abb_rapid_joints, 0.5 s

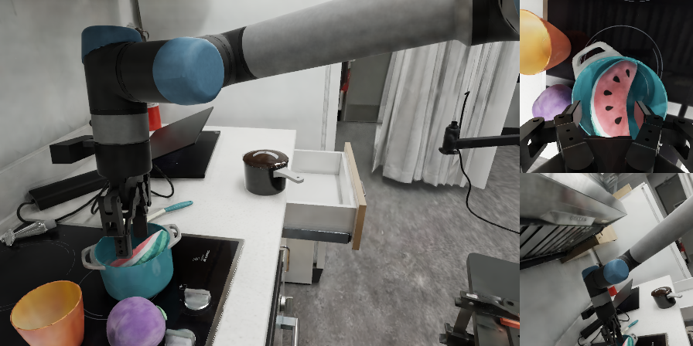R joints -182 -50 65 -99 -79 -28, 732 158 291, -9 19 -98, 43 -88 -21, 61. Camera 375 444 614, 39 -81 -45, -90 -43 0
MoveAbsJ [-181.7,-50.4,65.1,-99.3,-79.3,-28.1], vmax, fine, tool0;
g_MoveTo 61.0;

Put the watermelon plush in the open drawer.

MoveAbsJ [-181.8,-49.5,67.1,-102.1,-79.3,-28.2], vmax, fine, tool0;
g_MoveTo 61.4;
